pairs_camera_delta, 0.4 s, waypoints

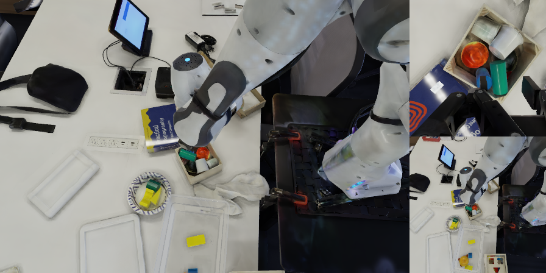R -32 20 869, 2 55 83, -50 73 -47, 47. Camera 933, 2 -48 -88

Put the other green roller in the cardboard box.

position x=-9 y=+53 z=+78 rotation rx=+1.2 ry=-0.9 rz=+2.0 grip=+1
